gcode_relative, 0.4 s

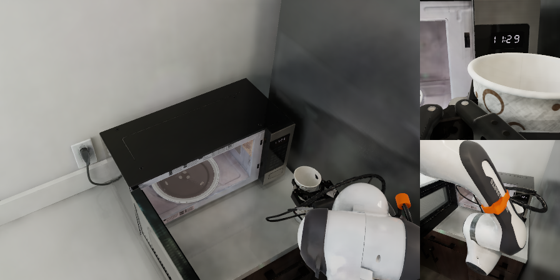R 590 -292 227, 100 0 4, 0 -100 -2, 77. Camera -77 287 1253, 66 -25 -71, -35 -94 0

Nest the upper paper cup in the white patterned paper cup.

G91 G1 X-2.3 Y-12.8 Z-1.0 A0.1 B0.1 C-1.4 S77.1
